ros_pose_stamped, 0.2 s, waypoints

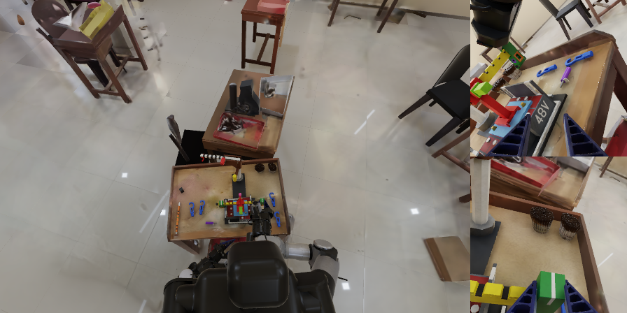R 431 -123 175, 93 -11 -36, 1 -95 33, 25. L 230 32 121, 59 -80 -12, -69 -42 -59, 32. Camera 51 19 1338, 50 -1 -87, -4 -100 -2
right_pose: {position: {x: 0.4310, y: -0.1226, z: 0.1748}, orientation: {x: 0.818, y: 0.098, z: 0.550, w: 0.133}}
right_gripper: {position: 0.0250}
left_pose: {position: {x: 0.2304, y: 0.0325, z: 0.1208}, orientation: {x: 0.526, y: -0.531, z: 0.657, w: 0.098}}
left_gripper: {position: 0.0322}

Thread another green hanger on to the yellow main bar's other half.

right_pose: {position: {x: 0.4307, y: -0.1176, z: 0.1746}, orientation: {x: 0.818, y: 0.099, z: 0.551, w: 0.135}}
right_gripper: {position: 0.0000}
left_pose: {position: {x: 0.2303, y: 0.0325, z: 0.1209}, orientation: {x: 0.526, y: -0.532, z: 0.657, w: 0.098}}
left_gripper: {position: 0.0329}
